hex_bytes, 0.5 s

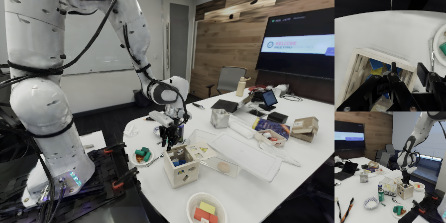R -7 462 532, -20 96 -22, -64 4 77, 38. Camera 649, 0 44 90, 100 0 0

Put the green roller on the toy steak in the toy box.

8EAA2B85A7256E2C4491B
